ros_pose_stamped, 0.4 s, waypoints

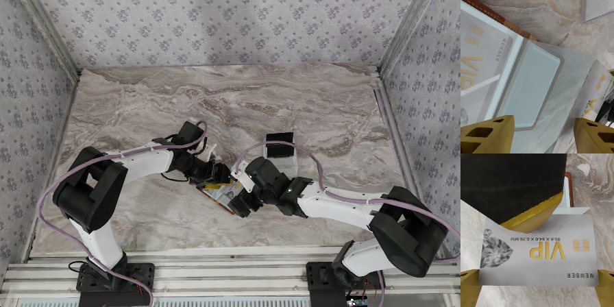R 223 -40 74, 39 47 -79, 78 -63 1, 84. L 249 18 63, -11 -69 -71, -9 -71 70, 42. Camera -166 -7 970, 50 0 -87, 0 -100 -1
right_pose: {position: {x: 0.2228, y: -0.0398, z: 0.0738}, orientation: {x: -0.852, y: -0.409, z: -0.296, w: 0.136}}
right_gripper: {position: 0.0844}
left_pose: {position: {x: 0.2494, y: 0.0184, z: 0.0628}, orientation: {x: 0.923, y: -0.062, z: -0.035, w: 0.377}}
left_gripper: {position: 0.0417}

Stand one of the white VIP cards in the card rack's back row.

right_pose: {position: {x: 0.2277, y: -0.0298, z: 0.0930}, orientation: {x: -0.846, y: -0.414, z: -0.304, w: 0.144}}
right_gripper: {position: 0.0812}
left_pose: {position: {x: 0.2497, y: 0.0193, z: 0.0604}, orientation: {x: 0.924, y: -0.060, z: -0.036, w: 0.375}}
left_gripper: {position: 0.0418}
